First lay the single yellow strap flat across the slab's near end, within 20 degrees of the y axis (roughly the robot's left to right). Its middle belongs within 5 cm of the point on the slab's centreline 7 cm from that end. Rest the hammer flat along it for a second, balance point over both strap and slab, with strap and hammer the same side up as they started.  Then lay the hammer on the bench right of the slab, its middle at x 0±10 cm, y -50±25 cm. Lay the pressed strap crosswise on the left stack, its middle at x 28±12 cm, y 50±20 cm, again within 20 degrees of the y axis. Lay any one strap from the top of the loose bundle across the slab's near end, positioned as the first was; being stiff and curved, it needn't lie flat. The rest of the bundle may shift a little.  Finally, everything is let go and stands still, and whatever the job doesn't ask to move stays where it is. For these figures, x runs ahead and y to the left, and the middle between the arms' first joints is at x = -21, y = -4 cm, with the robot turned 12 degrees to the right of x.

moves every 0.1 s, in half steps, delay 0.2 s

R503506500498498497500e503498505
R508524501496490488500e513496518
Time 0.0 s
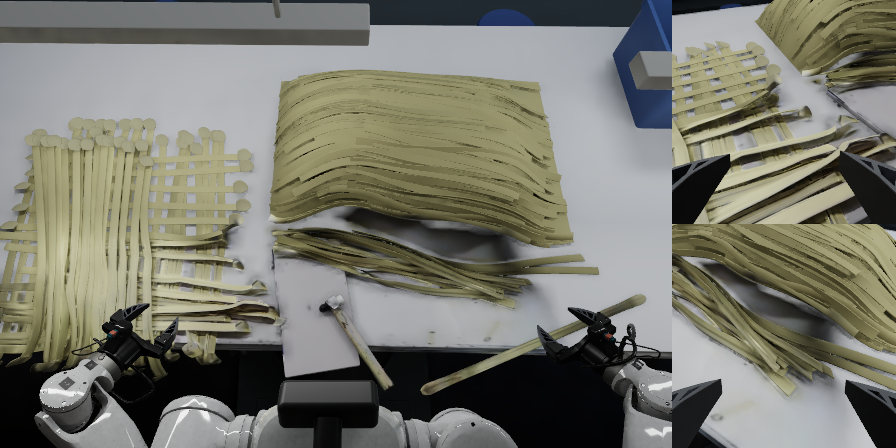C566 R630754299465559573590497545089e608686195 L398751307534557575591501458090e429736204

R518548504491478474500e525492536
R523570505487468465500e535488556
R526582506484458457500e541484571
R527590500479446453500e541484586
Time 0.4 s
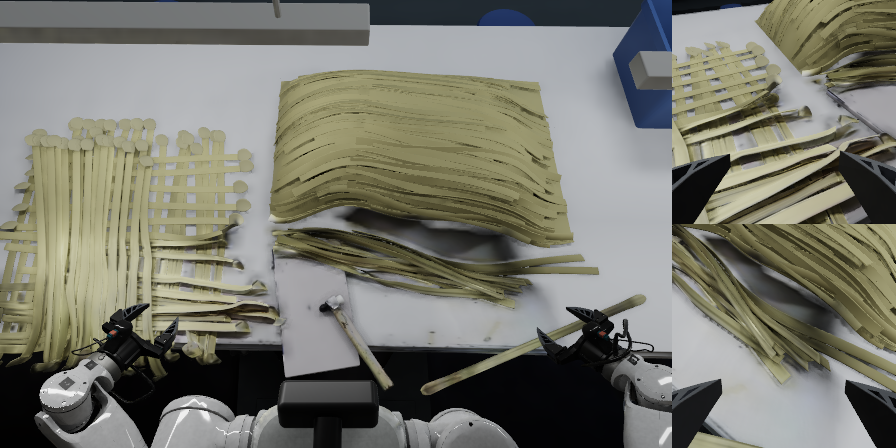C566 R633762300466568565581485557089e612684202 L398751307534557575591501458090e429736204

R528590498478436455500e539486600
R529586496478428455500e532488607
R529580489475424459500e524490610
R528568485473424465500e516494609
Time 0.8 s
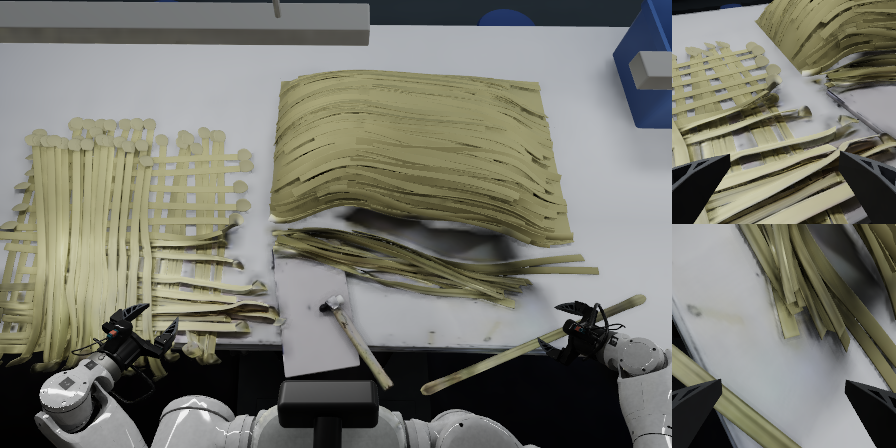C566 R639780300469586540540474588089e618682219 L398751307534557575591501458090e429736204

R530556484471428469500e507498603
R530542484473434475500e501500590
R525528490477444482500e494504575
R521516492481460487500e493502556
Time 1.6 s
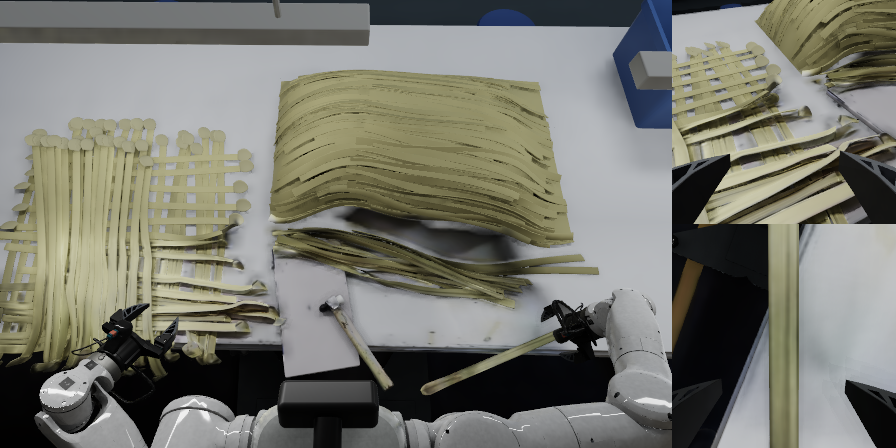C566 R648794295483598494466500594089e620681247 L398751307534557575591501458090e429736204

hold
hold
R501504502500500500460
R501508502500500500460
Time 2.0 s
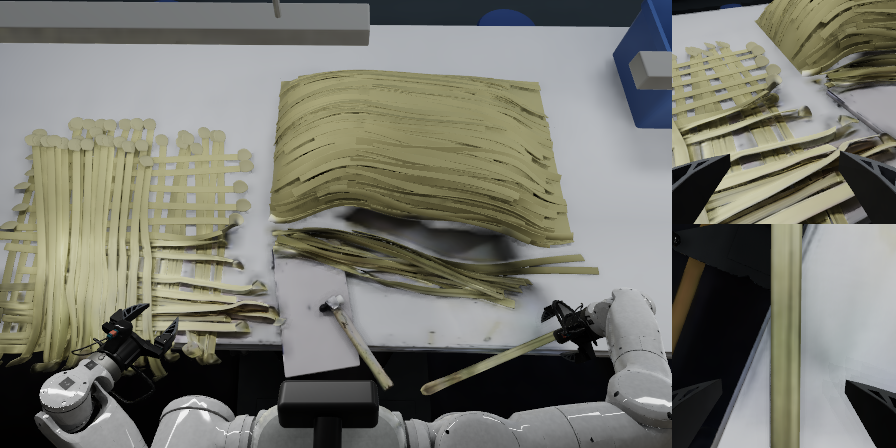C566 R648794295483598494465500594089e620681248 L398751307534557575591501458090e429736204

R500510500499500498473
R500510497499502498492
R499510498
R499510498
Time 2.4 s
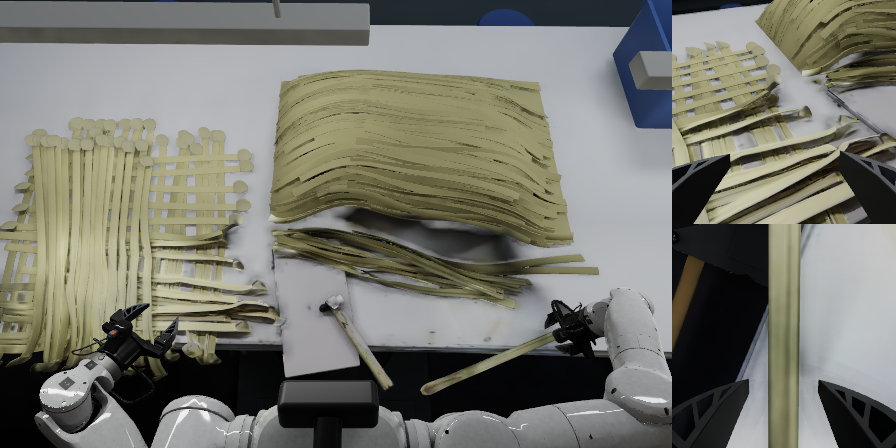C566 R648795295484599494466500594050e620681249 L398751307534557575591501458090e429736204

R500510500
R500508500
R502506499
R502506499
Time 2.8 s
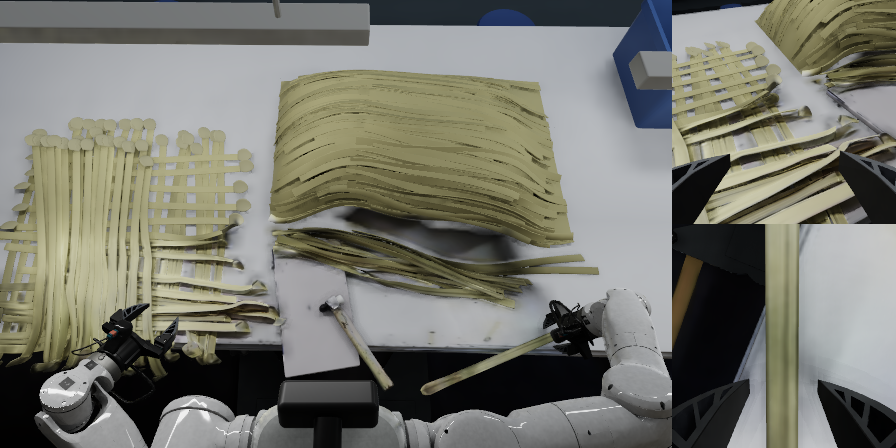C566 R648797295484599494466500594050e620682250 L398751307534557575591501458090e429736204

R500506497
R499504498
R500504497
R500500500
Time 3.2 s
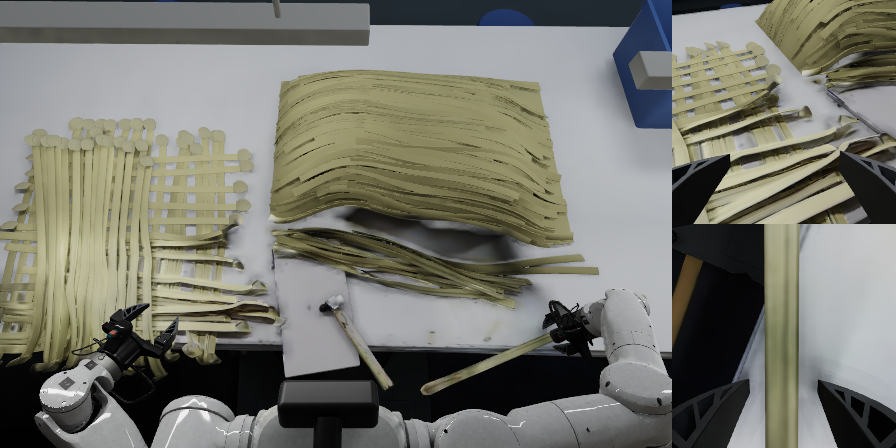C566 R648797295484599494466500594050e619682251 L398751307534557575591501458090e429736204

hold
hold
hold
R500502500500500500460
R500502500500500500460
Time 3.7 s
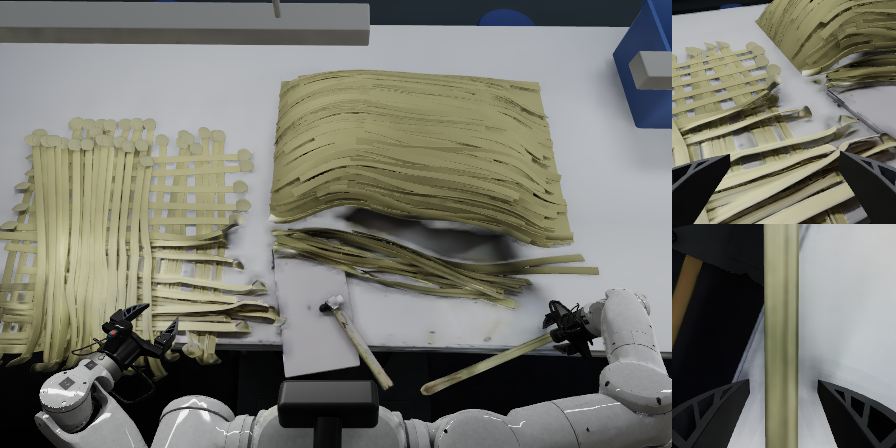C566 R648797296484599494466500594050e619682251 L398751307534557575591501458090e429736204

R500502500500500500463
R500502500500500500472
R499502498500500500472
R499502498500500500472
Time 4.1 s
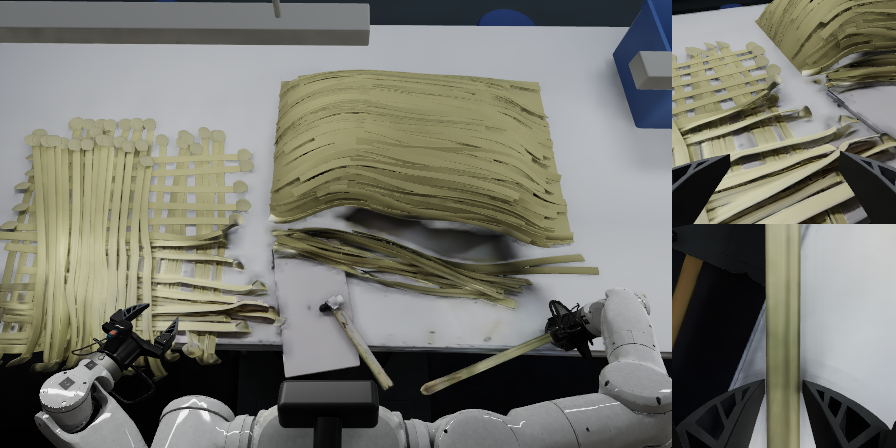C566 R648797296484599494466500594028e619682251 L398751307534557575591501458090e428736204

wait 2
L509498509501506502500e492500503
L532490528504518502500e471496511
L566480551506538505500e445492522
L598478563507554510500e419486535
L622480558505566511500e403476547
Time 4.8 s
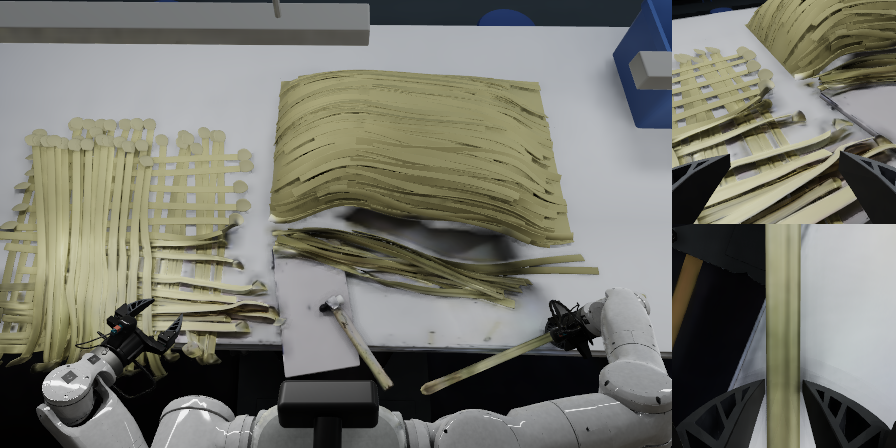C566 R648797296484599494466500594028e619682251 L404750312542556572585504447090e422734207

L634492540502572513500e395462555
L632506514498574514500e392450559
L620522486492572516500e399440562
L594536463487566516500e409432562
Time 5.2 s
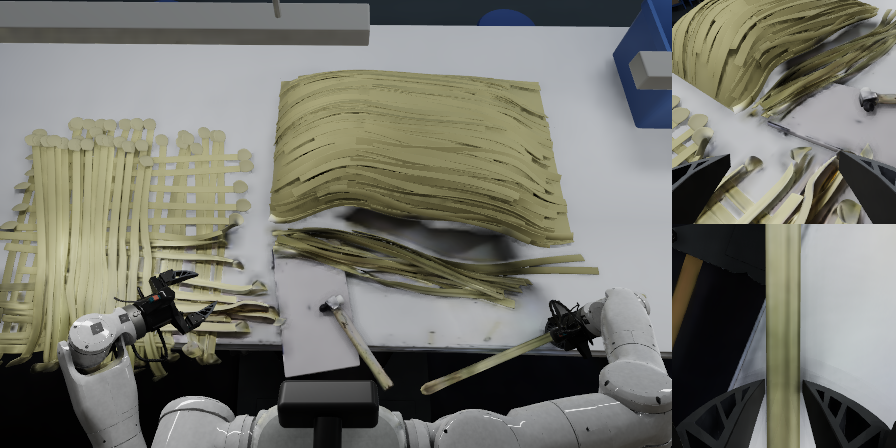C566 R648797296484599494466500594028e619682251 L431748320567558545549511413090e404728216

L567542450484558516500e423430557
L542542445483546514500e439436548
L521532453484532512500e458448537
L508520470490518507500e475466523
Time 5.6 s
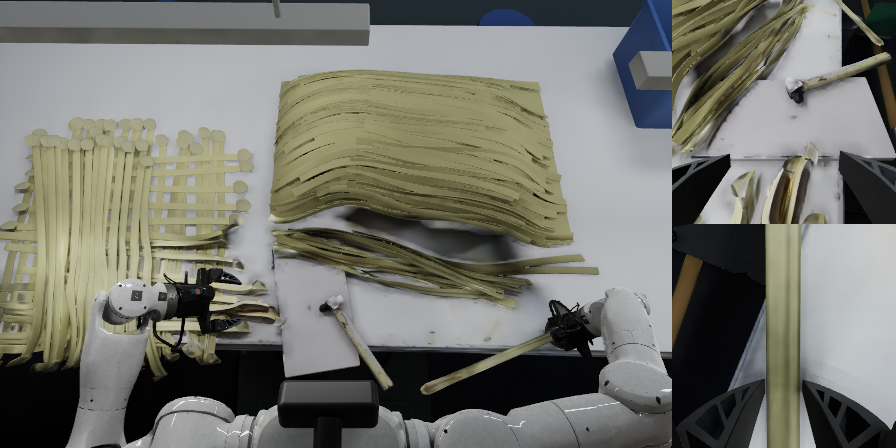C566 R648797296484599494466500594028e619682251 L446755311573568510509504401090e389717226

L502508489497508502500e490484510
L500504497
hold
hold
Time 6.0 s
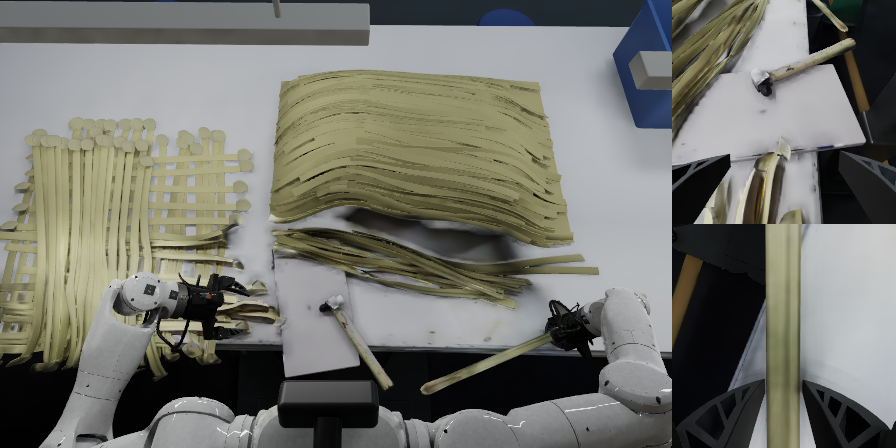C566 R648797296484599494466500594028e619682251 L448758307571570501501500400090e385711229

hold
L501502502e500500503
L507506503e503506505
L518512504499502496500e508516511
L532518507499504491500e514528520
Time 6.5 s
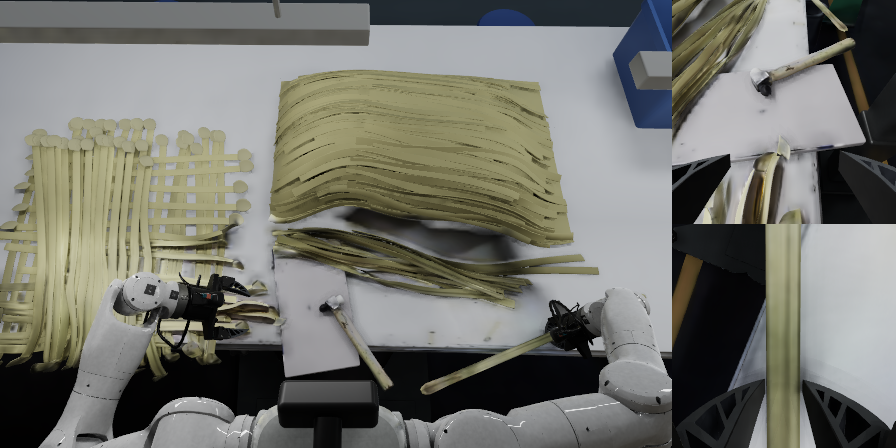C566 R648797296484599494466500594028e619682251 L448758307571570501501500400090e385712230

L544522510497508490500e520534528
L557524511499510488500e524540537
L568524513499514488500e529542544
L581526511499518488500e533542553
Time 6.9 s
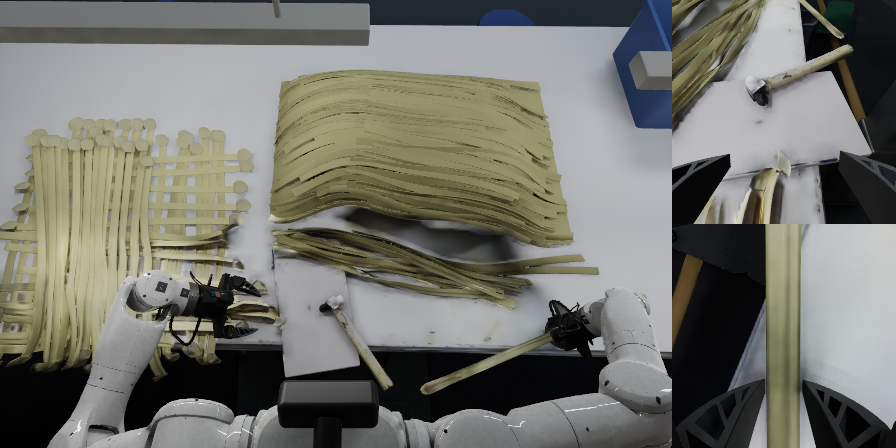C566 R648797296484599494466500594028e619682251 L456763308575565496496498400090e389718235

L594524512501522487500e538542564
L602522509502526489500e541538571
L607520505503532493500e545532581
L607516502506536498500e548524588
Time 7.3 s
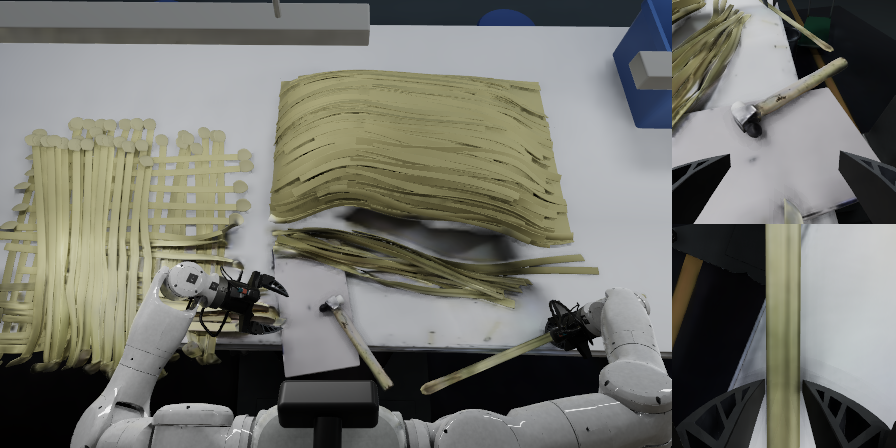C566 R648797296484599494466500594028e619682251 L474769309579559484481498402090e396725246

L605514499510538500500e550514592
L597516495511540505500e552504593
L586518493511540509500e553494595
L573518495514542512500e552484593
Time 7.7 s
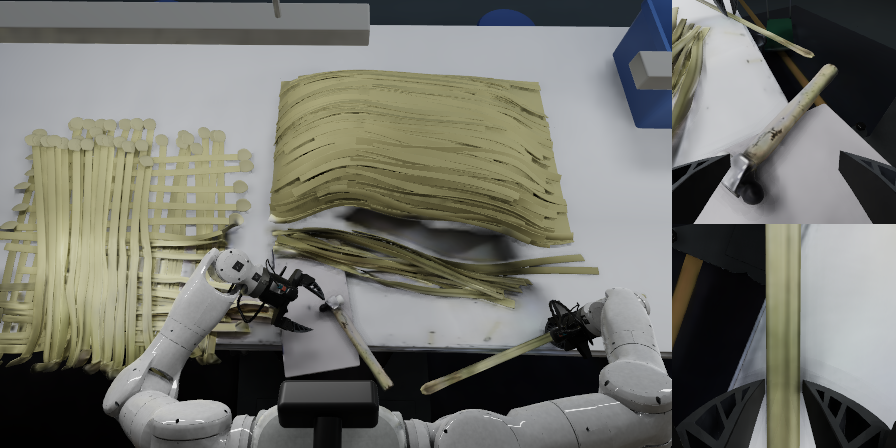C566 R648797296484599494466500594028e619682251 L494774308572561466456502410090e405728263

L555522498516540516500e550476587
L538522502517538517500e547470580
L525522507517534520500e544466572
L513522511517530520500e540464563
